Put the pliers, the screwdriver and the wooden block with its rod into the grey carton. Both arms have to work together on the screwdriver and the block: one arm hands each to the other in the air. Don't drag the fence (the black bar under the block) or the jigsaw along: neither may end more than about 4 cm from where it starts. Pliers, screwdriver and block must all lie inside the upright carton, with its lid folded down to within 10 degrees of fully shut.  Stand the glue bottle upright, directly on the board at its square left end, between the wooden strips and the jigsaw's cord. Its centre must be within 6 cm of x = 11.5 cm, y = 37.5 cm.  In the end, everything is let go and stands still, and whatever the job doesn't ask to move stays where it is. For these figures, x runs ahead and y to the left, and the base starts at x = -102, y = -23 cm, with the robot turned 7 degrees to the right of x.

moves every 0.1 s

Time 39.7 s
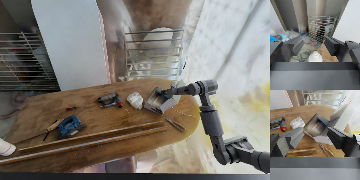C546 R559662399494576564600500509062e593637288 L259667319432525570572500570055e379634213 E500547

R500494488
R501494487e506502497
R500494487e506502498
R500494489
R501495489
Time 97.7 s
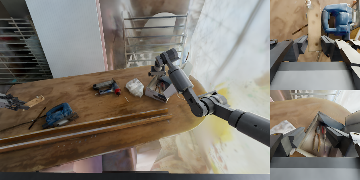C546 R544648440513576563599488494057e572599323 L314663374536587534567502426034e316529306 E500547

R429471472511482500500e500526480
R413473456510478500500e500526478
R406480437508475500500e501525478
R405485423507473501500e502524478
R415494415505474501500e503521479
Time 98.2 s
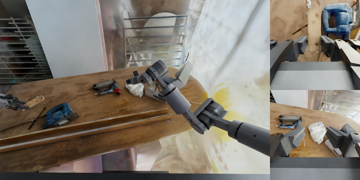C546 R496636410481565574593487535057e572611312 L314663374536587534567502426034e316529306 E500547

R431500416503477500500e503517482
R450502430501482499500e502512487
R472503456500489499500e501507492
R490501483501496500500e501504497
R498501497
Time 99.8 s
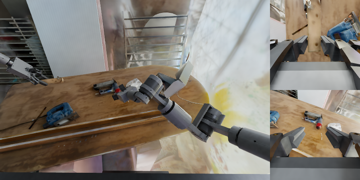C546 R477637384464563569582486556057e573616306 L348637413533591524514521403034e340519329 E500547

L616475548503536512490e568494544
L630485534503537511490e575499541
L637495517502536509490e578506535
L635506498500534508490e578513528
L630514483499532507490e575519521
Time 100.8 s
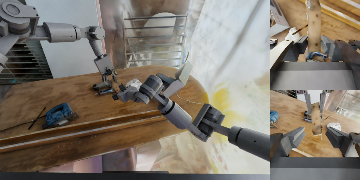C546 R477637384465563569582486556057e573616307 L464641406522597494420515442034e406530350 E500547

L511503493e507503499
hold
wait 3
R497506507500499499500e500498504
R489518523500497498500e499493509
R486527535500496498500e499490512
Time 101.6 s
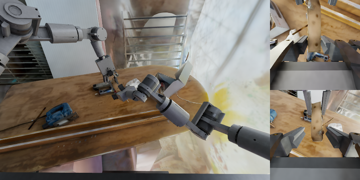C546 R475643391464564568580484558057e572615308 L465642405522597494419515443034e408530350 E500547

R491521529e499492510
R497509512e500497504
R499501502
hold
hold
hold
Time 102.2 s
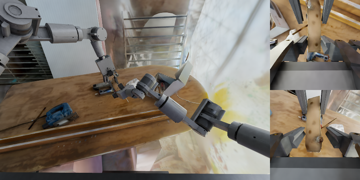C546 R474647396464564568580484558057e572613311 L465642405522597494419515443034e408530350 E500547

R500500500500499500460
R500500500500499500460
R499500499500500500460
R500501500500500500464
R500500500500500500464
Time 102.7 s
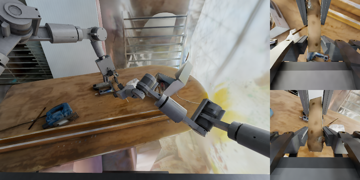C546 R473646396463564567579484559036e572613311 L465642405522597494419515443034e408530350 E500547

R500500500500500500464
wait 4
L500501500500500501528
L500501500500500500528
L499500500500500500526
L500500500500499500509
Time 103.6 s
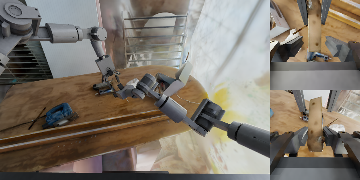C546 R473646396463564567579484559036e572613311 L465642405522597494419515443060e407530350 E500547

hold
hold
hold
L497488501
L495476502
L493465502
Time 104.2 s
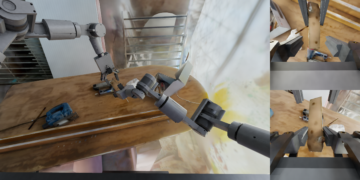C546 R473646396463564567579484559036e572613311 L464635405522597494419515443061e406526350 E500547

L492458502
L491456503
L491456503
L493463502
L495470502
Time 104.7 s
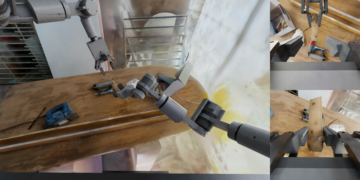C546 R473646396463564567579484559036e572613311 L460614406522597494420515442061e403516347 E500547

L497484502
L499496501
hold
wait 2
R512503513499504500490e502498504
R545510545495513499490e506492513
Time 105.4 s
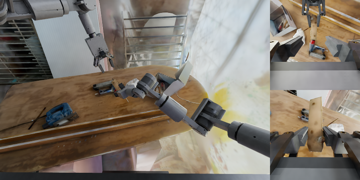C546 R478648401466566568582485555036e574612313 L459610407522597495420515442061e403515347 E500547

R586517578491524499490e512485524
R617521590488532501490e518479532
R635524583486535502490e523474535
R634524563485534504490e524472534
R614520539486530505490e523473529
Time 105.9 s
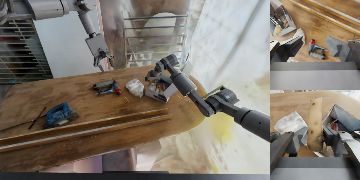C546 R542660440503581558600495502036e583601328 L459610407522597495420515442061e403515347 E500547

R585514521489523505490e519476523
R549508509493513504490e512485513
R518503503497505502490e505494505
R502501501
hold
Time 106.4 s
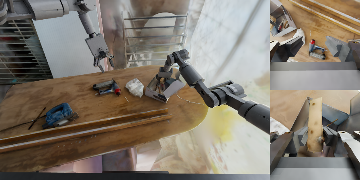C546 R560663444508587549599499485036e588594334 L459610407522597495420515442061e403515347 E500547

hold
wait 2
R500506500
R500512500
R500514500
R500514499
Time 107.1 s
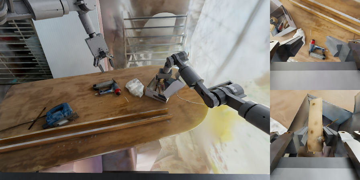C546 R560667444508586550599500485036e587594333 L459610407522597495420515442061e403515347 E500547

R500509499
R500509500
R500513500
R500513500
R500512500
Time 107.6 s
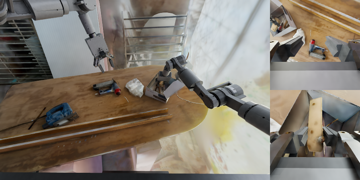C546 R560674444508586550599500485036e587595333 L459610407522597495420515442061e403515347 E500547

R500511500
R500510500
R500508500
R500507500e495501497
R500507500e495501497
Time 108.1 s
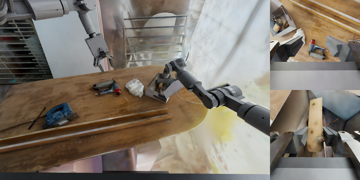C546 R560678444508586550599500485036e586595332 L459610407522597495420515442061e403515347 E500547

R499507499
R499507499
R500505500
R500505500
R500504500
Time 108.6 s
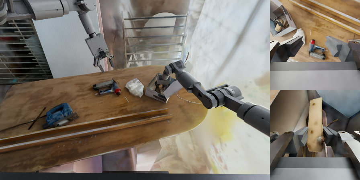C546 R560682443508587549599500485036e585595332 L459610407522597495420515442061e403515347 E500547

R500504500
R500503500
R500503500
R500503501
R500504500
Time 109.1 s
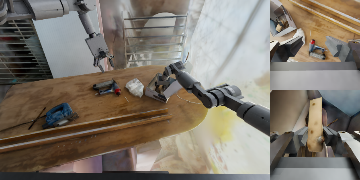C546 R560684443508587549599500485036e585594333 L459610407522597495420515442061e403515347 E500547

R499503500
R500503500
R500503501
R500503500
R500503500
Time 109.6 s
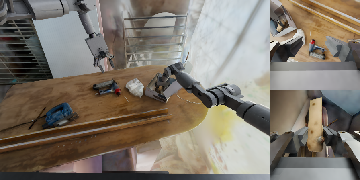C546 R560685443508587549599500485036e585593333 L459610407522597495420515442061e403515347 E500547

R500503500
hold
hold
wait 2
R500500500500500500515
R500500500500500500515
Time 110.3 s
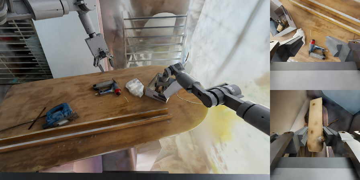C546 R560686443508587549599500485040e585593333 L459610407522597495420515442061e403515347 E500547

R500501500500500500514
R500500500500500500506
hold
hold
hold
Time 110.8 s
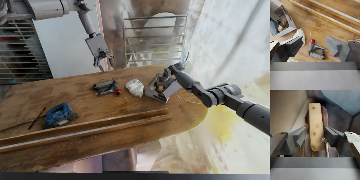C546 R560686444508587549599500485048e585594333 L459610407522597495420515442061e403515347 E500547

R499487498
R499473496
R500463493501500500500
R500454493
R500453492502498500500
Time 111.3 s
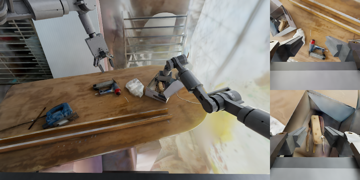C546 R559666441508585551599500486048e587599330 L459610407522597495420515442061e403515347 E500547

R500451493503497500500
R501451492503498501500
R500451493503498501500
R500450493504497500500
R500450493504497500500e496498500
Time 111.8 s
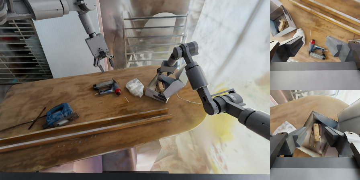C546 R560640437504582557600501491048e589602329 L459610407522597495420515442061e403515347 E500547

R504451491504497501500e498499500
R506451490506496501500
R511453487507494501500
R516455485508493501500
R520457485510493501500
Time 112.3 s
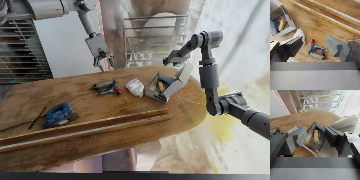C546 R565613431496574567600503502048e594603328 L459610407522597495420515442061e403515347 E500547

R523460483511492501500
R521468485509493501500
R519475487507495500500
R510486493504497500500
R502497498
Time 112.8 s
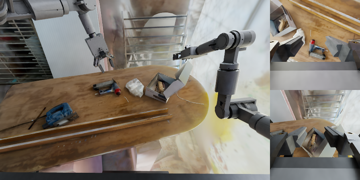C546 R573600425489565576599503512048e604608326 L459610407522597495420515442061e403515347 E500547

hold
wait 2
R506502502501502499500e504502499
R522508507503506497500e515508494
R543514512506509495500e531515487
R559517514510511492500e546521480
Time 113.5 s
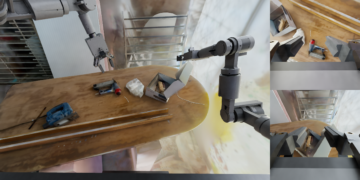C546 R585604428499560580600497503048e614612322 L459610407522597495420515442061e403515347 E500547

R569520512513512489500e557522472
R570520506515510487500e565520464
R564521498515506485500e571514457
R552522490514500484500e573506453
R537527481511495484500e572498450
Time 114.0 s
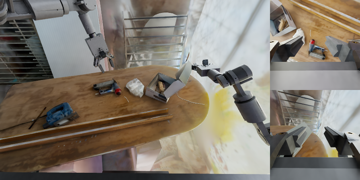C546 R617615428520533592596475488048e648619301 L459610407522597495420515442061e403515347 E500547

R522531475508490486500e567488451
R511537469504487488500e561482452
R502538465501486490500e551478458
R498537464499487492500e542477466
R498531470498490495500e530480475
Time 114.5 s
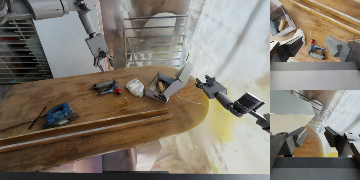C546 R620633411503525597591459508048e676610280 L459610407522597495420515442061e403515347 E500547

R499519482498494497500e517488486
R500507493499498499500e506495495
R500501498
hold
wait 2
R492501508501498500500e495504505
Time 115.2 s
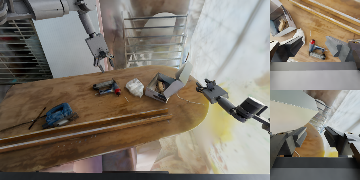C546 R619636409499526596590458512048e677609278 L459610407522597495420515442061e403515347 E500547

R472500530504496501500e479516517
R446498552508492503500e460527533
R423496561509488503500e447528543
R409491558510486501500e440523547
R413489544508487500500e446514542
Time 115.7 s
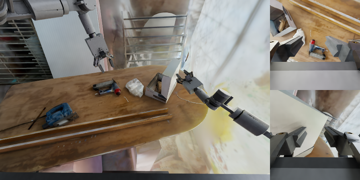C546 R585635435480513597587457523048e657619294 L459610407522597495420515442061e403515347 E500547

R440490526505491500500e463507528
R476497509502497500500e485502511
R495499502
hold
hold
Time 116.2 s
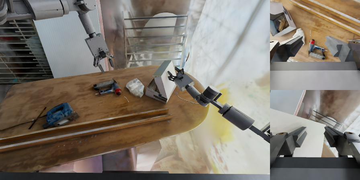C546 R574633439475509596586456527048e647620302 L459610407522597495420515442061e403515347 E500547

hold
R498507506498502500500e493501505
R492525518492507498500e473500520
R480543527485511494500e451497536
R468548525481512491500e436490545
R463543516481510489500e434483544
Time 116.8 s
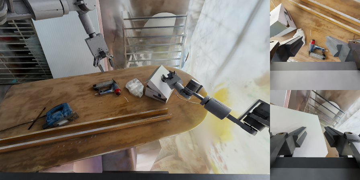C546 R566652450494534594585452523048e629618315 L459610407522597495420515442061e403515347 E500547

R465529506484507490500e442480535
R477513501490504493500e463484522
R489503499496501497500e485493509
R497500500
hold
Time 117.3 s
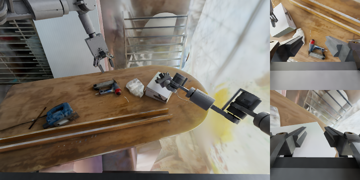C546 R558658450502545589582448525048e615612324 L459610407522597495420515442061e403515347 E500547

hold
hold
hold
R506501498e506501498
R519504493499499502500e523504494
R535507486498498504500e545505488
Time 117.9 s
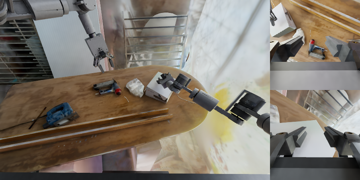C546 R563659448500546589582450527048e622613322 L459610407522597495420515442061e403515347 E500547

R546507478497497505500e561504481
R553505470497496505500e571500474
R552501462497494504500e574495468
R549497457498493501500e571488466
R539495457498494501500e561484468
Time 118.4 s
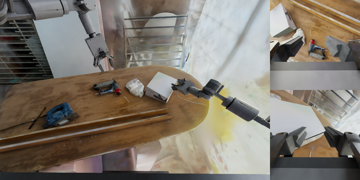C546 R587659429487550585582457538048e656611308 L459610407522597495420515442061e403515347 E500547

R528495464498495500500e546484474
R516497476498496500500e527489484
R506498491e511495493
R501500499
R500500500
